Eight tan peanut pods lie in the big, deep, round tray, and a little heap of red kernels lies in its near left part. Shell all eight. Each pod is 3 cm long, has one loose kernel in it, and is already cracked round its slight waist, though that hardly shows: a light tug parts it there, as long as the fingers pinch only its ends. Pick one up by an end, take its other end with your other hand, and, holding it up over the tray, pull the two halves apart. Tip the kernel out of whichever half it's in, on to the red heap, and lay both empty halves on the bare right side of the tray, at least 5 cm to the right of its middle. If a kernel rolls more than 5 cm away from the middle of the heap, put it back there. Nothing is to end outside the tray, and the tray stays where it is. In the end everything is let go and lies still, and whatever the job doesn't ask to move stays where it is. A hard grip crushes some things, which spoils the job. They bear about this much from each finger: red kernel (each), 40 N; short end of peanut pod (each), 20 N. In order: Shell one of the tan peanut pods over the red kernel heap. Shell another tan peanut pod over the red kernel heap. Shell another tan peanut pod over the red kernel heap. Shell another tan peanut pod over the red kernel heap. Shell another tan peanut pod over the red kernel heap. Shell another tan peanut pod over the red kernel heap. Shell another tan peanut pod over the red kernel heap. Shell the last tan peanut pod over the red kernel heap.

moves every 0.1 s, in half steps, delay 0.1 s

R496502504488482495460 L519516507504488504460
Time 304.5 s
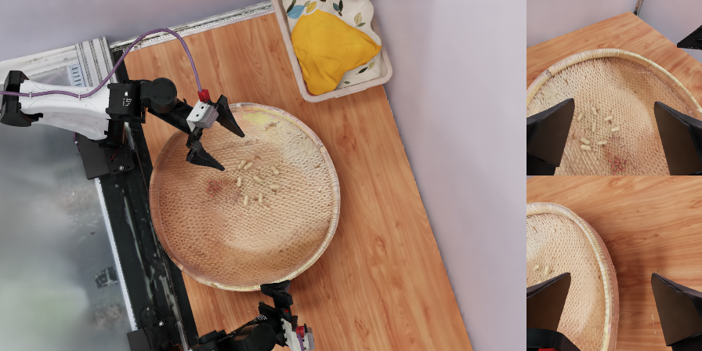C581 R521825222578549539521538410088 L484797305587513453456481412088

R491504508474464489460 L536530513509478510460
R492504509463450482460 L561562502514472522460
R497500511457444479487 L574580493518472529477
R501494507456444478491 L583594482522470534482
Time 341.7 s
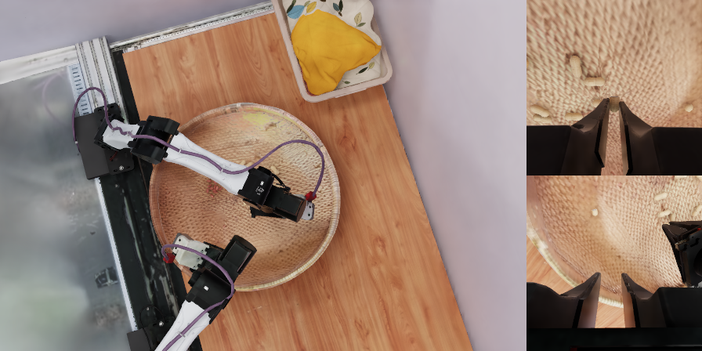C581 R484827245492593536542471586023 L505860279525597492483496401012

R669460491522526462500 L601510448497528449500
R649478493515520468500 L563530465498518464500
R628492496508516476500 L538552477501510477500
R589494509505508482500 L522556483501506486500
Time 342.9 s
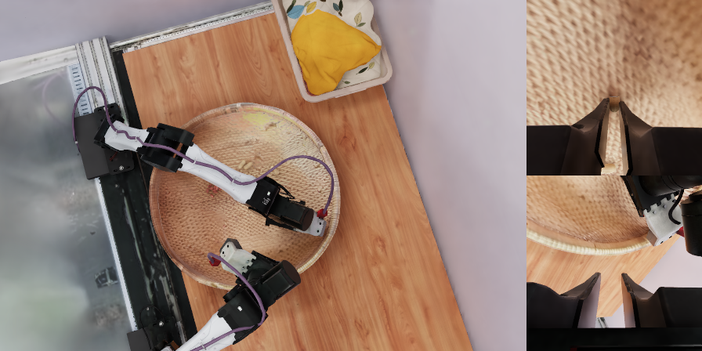C581 R512822241516588545550454573023 L517871274539591488469500405011

R506502498 L512502487498500491500
L513502488496500493500
L513502488495500494500
L513502488495500494500
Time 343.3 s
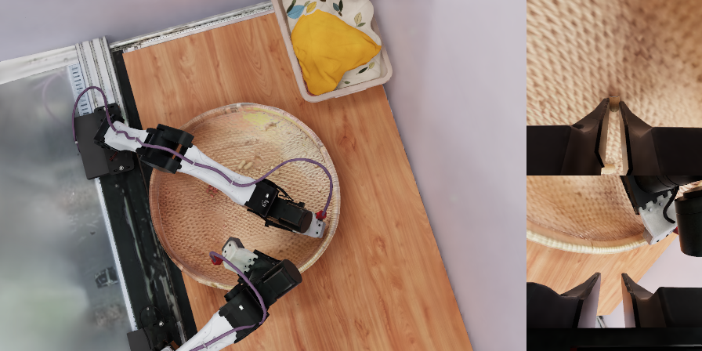C581 R513822241517588544549453573023 L517871274541591490469503405011

L513502488495500494500
L513502488495500494500
L513502488495500494500
L512502489495500494500
L512502489495500494500
L513502488495500494500
L513500488495500494500
L513502488495500494500
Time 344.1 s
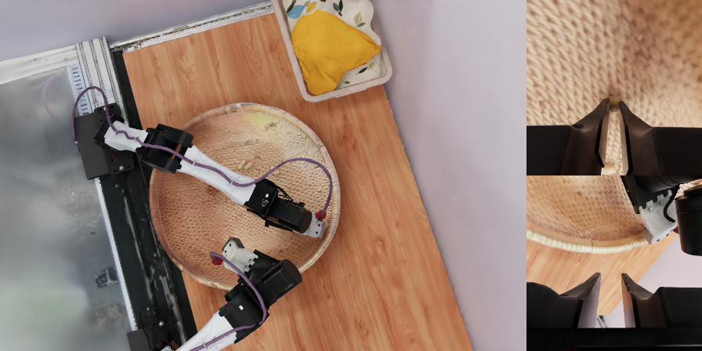C581 R513822241517588544549453573023 L517871274541591489469503405011

L506496492497500497516
L500492494497500500516
L506470489495508497513
L508450488495514497500
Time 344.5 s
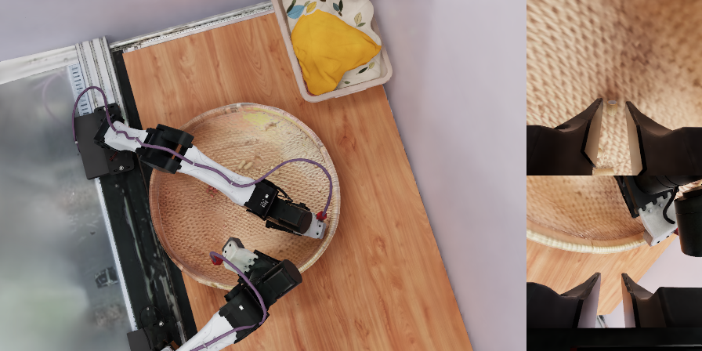C581 R513822241517588544549453573023 L518871273543590488469502405026

L509422492489526488500
L513392499486536481500
L504380526482546473500
L497368548479552468500
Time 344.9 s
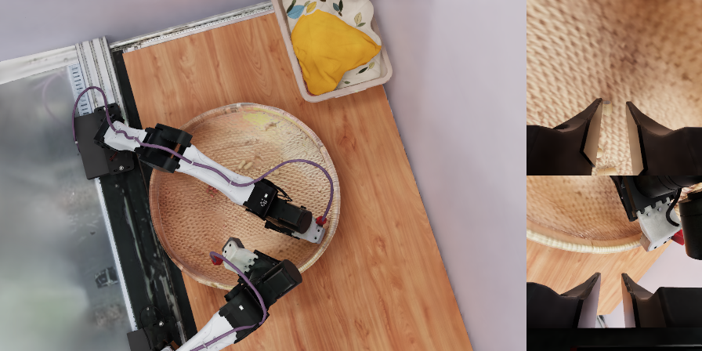C581 R513822241517588544549453573023 L517868271543588481458500409027

L493384589479552465500
L492406609480554462500
L484450624482550468500
L476482626485546471500
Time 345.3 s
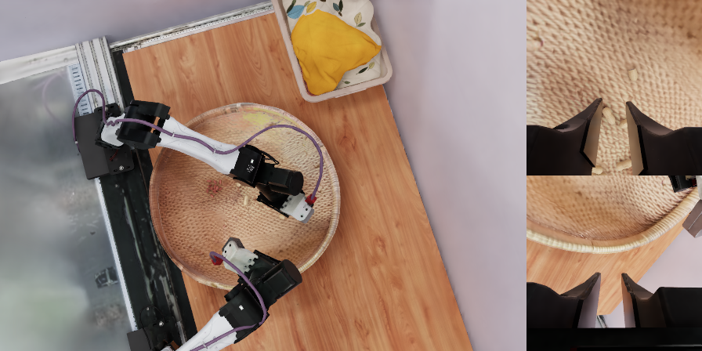C581 R513822241517588544549453573023 L515857285547581464440499420027

L480500604486538475500
L484506581487532479500
L492502545488526484500
L494500524489520488500
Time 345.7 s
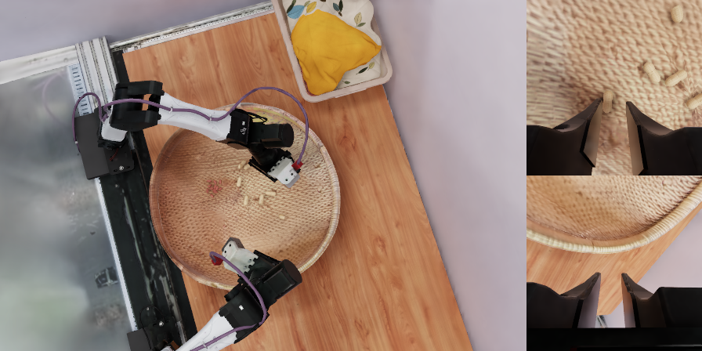C581 R513822241517588544550454573023 L510864305546577455431499428027

L494490505491514490500
L496486498492510494500
L499480499493506495500
L500476500493504495500
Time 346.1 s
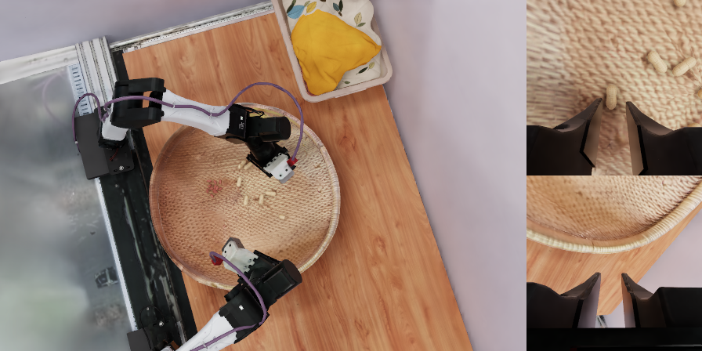C581 R513822241517588544550454573023 L510866306546574451426501432027

L499476501493504498500
L497478500493502498500
L496478501
L497480500
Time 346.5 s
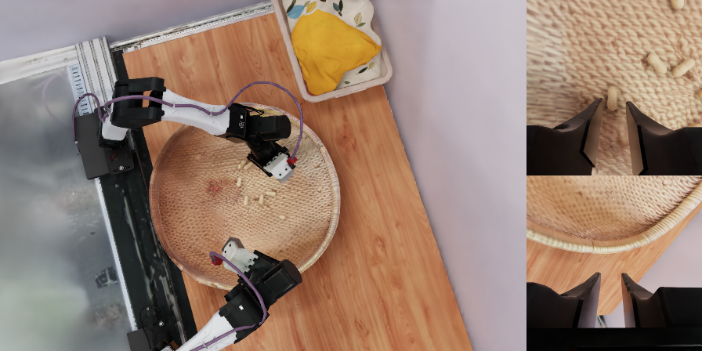C581 R513822241517588544550454573023 L510866306546573449426501433027

L497482500
L496488501
L496496501
hold
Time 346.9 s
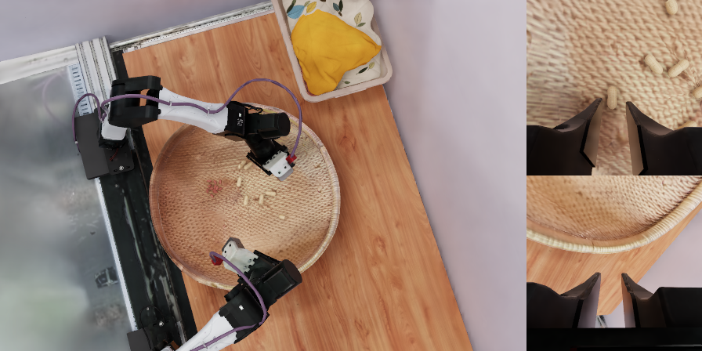C581 R513822241517588544550454573023 L510863306547571448425500433027

hold
hold
hold
hold
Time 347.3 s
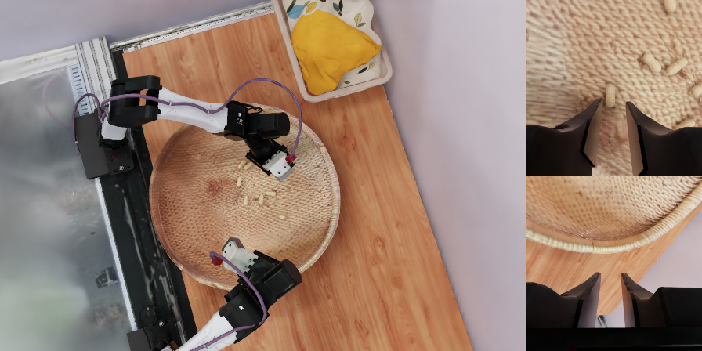C581 R513822241517588544550454573023 L509863306546572448425500433027

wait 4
L508508503
L512518505500500497500
L512528508
L512536508
L507546505501500501500
L499554501
L494552500
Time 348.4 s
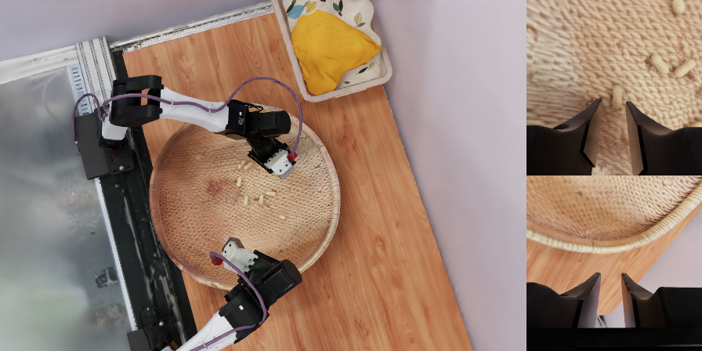C581 R513822241517588544550454573023 L511864307548571448426501433027

L493548501
L494542500
L494540500
L494538500
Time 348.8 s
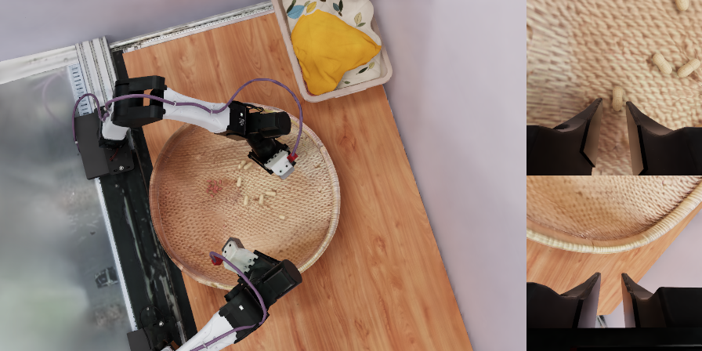C581 R513822241517588544550454573023 L511866307548571448426501433027

L493538501
L492538500
L492538500
L490534501
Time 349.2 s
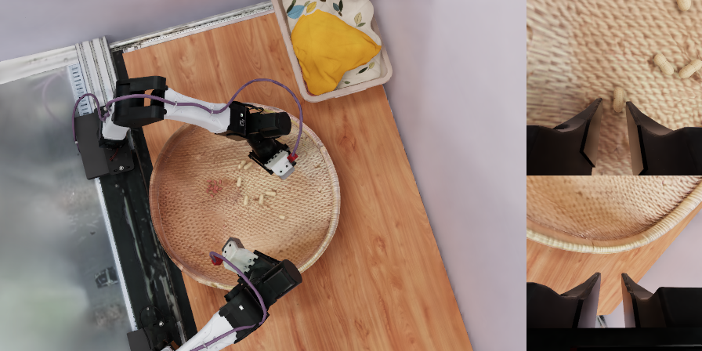C581 R513822241517588544550454573023 L511867307548571448426501433027

L494520500
hold
hold
hold
hold
L500504500
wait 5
R499500501500500500513 L500504500500500500482
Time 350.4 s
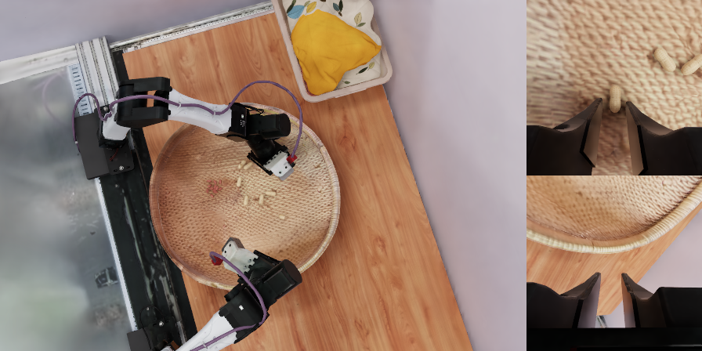C581 R513822241517588544550454573023 L510870307546572448426499433027

R499500501500500500513 L500504500500500500482
R500500500500500500509 L500504500501500501487
L496504498
L496504498
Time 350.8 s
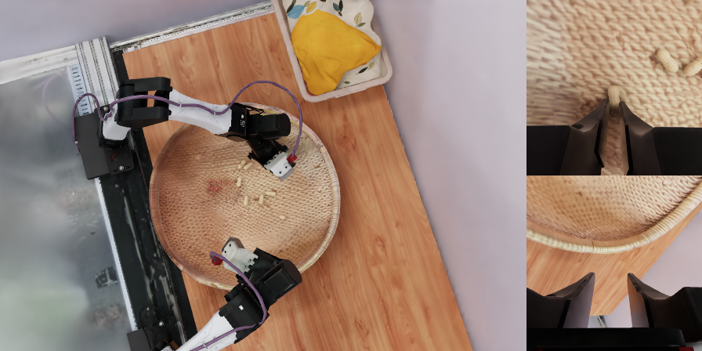C581 R513822241517588544550454573036 L511870308547571448426501433012

L496504498
R496496514 L495484494497500503500
R491494526500502497500 L495466488493500504500
R477490555500496494500 L501424483482498492500
R467488580499492493500 L507380475474496480500
R458484609501484489500 L499326463461494462500
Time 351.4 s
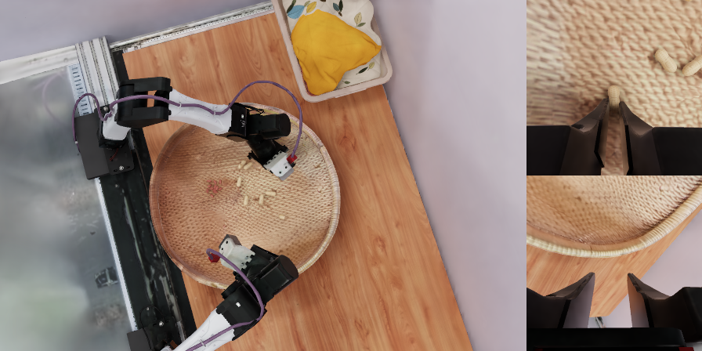C581 R510822244516588545547453575036 L511869307547571447426499433012

R459486625502482487500 L491282454452492446500
R455496636504476486500 L474272443446492433500
R454502640505472485500 L463280434440494427500
R460508629505472485500 L445322429442498431500
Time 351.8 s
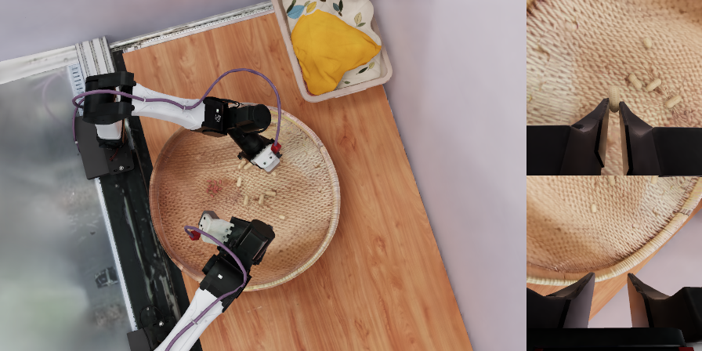C581 R500820263513587548532451581036 L506847302562550439429502429012

R468514617505472485500 L434354425443504436500
R481518590504474483500 L441394434449506446500
R489522572504476483500 L453418451455504452500
R496522549501482486500 L475446472464502465500
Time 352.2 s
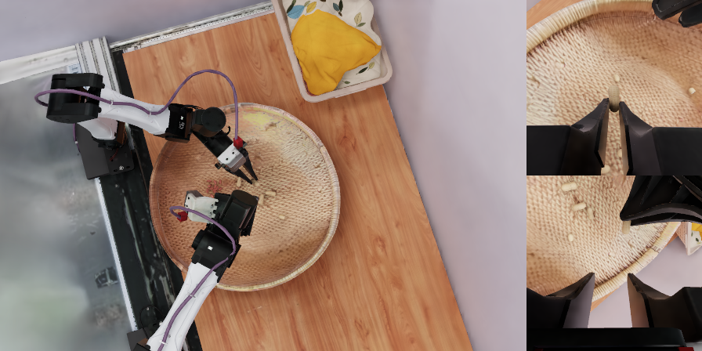C581 R494823278508586551518449584036 L495837293570520432430502429012

R499526535501486489500 L485466484472500477500
R502526523499490493500 L498466489480500483500
R501524516498494494500 L500466492485500486500
R499524511496496496500 L502458493491502487500
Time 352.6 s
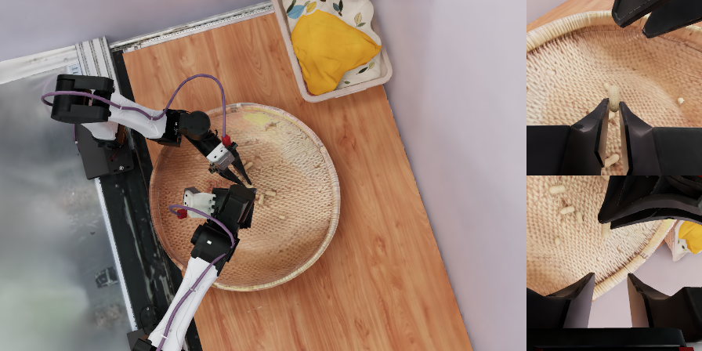C581 R493823282508584553511446584036 L492837291571509431430498428012

R498524510 L502460493492502488500
R498526510 L499468493493502493500
R498526510 L500470494493500493500
R498524507 L500474494495500494500
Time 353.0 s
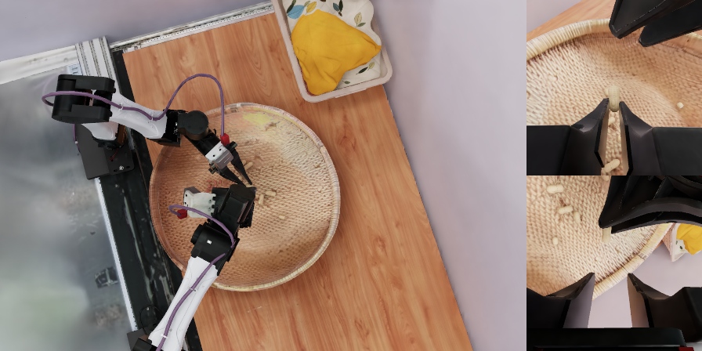C581 R493824283508584553510446584036 L492835291571505430430499428012

R500516503 L499478496496500493500
R501504501 L499482499
R503496500 L500486500
L501494501
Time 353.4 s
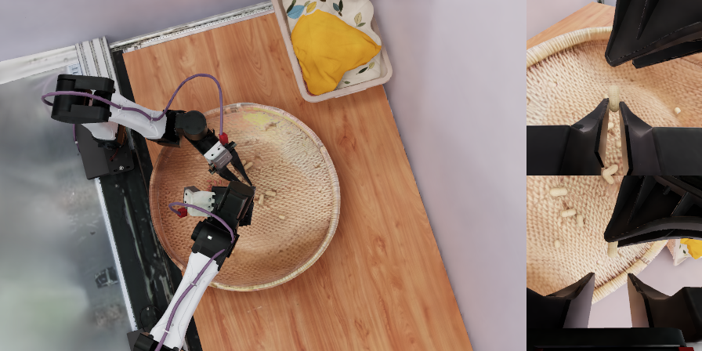C581 R493827284509585551509448585036 L492833290571502430430499429012

hold
L501506501
L501506501
L501506501
L501506501
L500506500
L500506500
L500506500
L500506500
R500504508 L500506500
R500510518503500500500 L500506500
R500518521 L500506500
R500526524500500500500 L500506500
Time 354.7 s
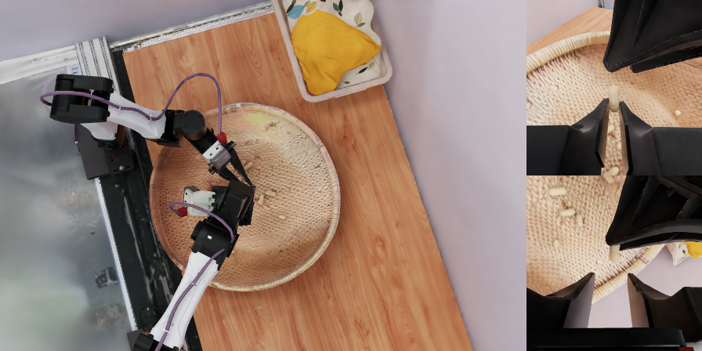C581 R493827284509585552508448585036 L492832290571501430430500429012

R500528521 L499504501
R500528518
R502524514
R504518510
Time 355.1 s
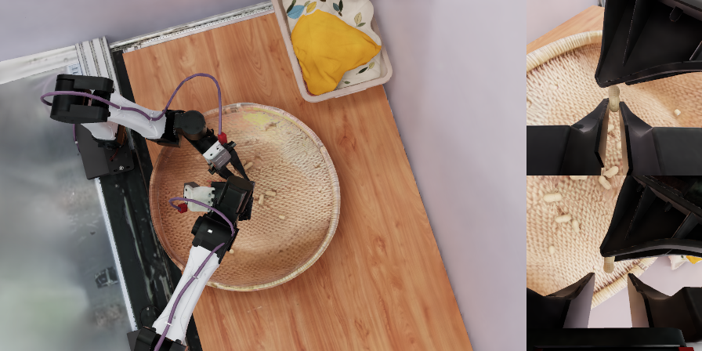C581 R493830287508585552507448585036 L492832290571501430430500429012

R504514507
R503514503
R501514501
R501514501
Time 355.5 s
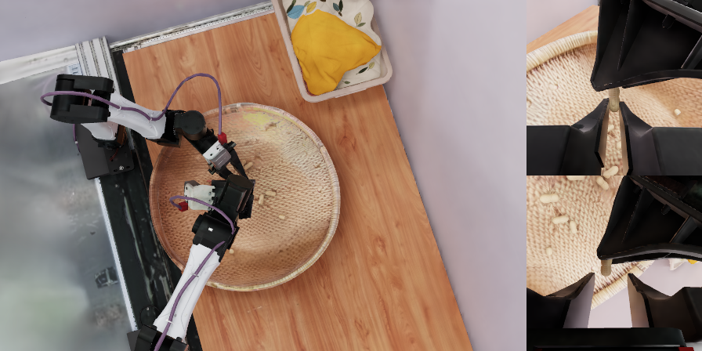C581 R493830288509585552507447585036 L492832290571501430430500429012

R501514501
R500514500
R500512497
R500506497
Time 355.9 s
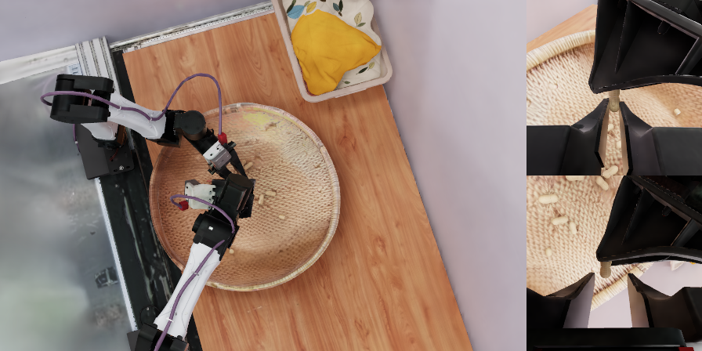C581 R493831288509585552507448585036 L492833290571501430430499429012

hold
hold
hold
R500498500501500501473
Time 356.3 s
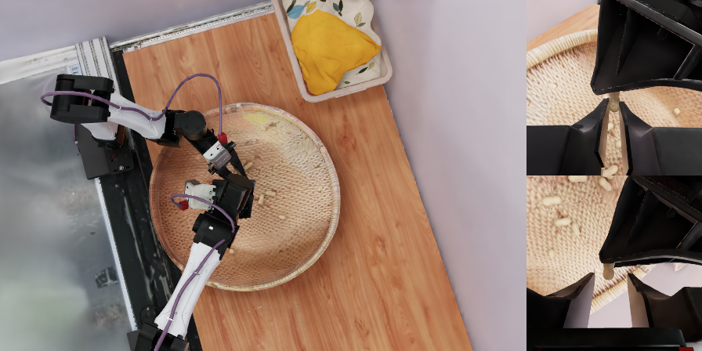C581 R493832288509585551509448585036 L492833290571502430430499429012

R500498500500500500473
R500498500500500500481
hold
hold
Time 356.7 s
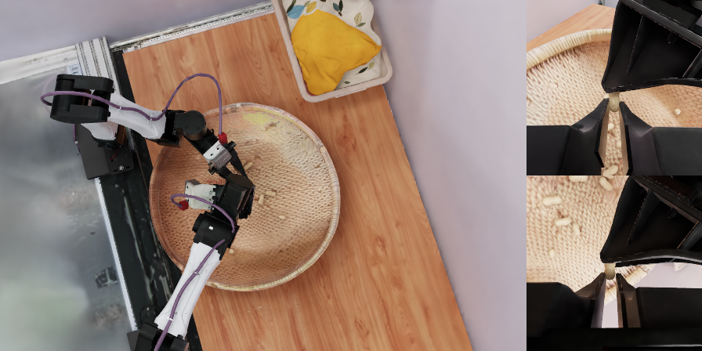C581 R493832288509586551509448585011 L492833290571502430430499429012

hold
R504494499 L499500501
R507490496 L497502503
R512482487 L494506505
R520474477499500501500 L491510505
R513474470497500503500 L471518507508494509500
R512472460497502503500 L453524510516484518500
R509474447494506502500 L430550514525472531500
